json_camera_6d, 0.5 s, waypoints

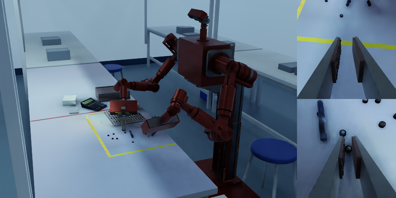R -144 170 1931, 3 90 -42, -100 2 -5, 9. L 10 173 1631, -34 45 83, 88 -16 45, 15. Camera 839, 0 -94 -34
{"right": {"position": [-0.144, 0.170, 1.931], "rotation": [0.035, -0.426, -0.904, -0.999, 0.015, -0.046], "gripper": 0.009}, "left": {"position": [0.010, 0.173, 1.631], "rotation": [-0.331, -0.878, 0.345, 0.881, -0.158, 0.446], "gripper": 0.015}}

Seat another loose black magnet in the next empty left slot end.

{"right": {"position": [-0.143, 0.151, 1.925], "rotation": [0.036, -0.427, -0.903, -0.999, 0.013, -0.045], "gripper": 0.002}, "left": {"position": [0.010, 0.173, 1.631], "rotation": [-0.330, -0.880, 0.341, 0.881, -0.158, 0.446], "gripper": 0.015}}
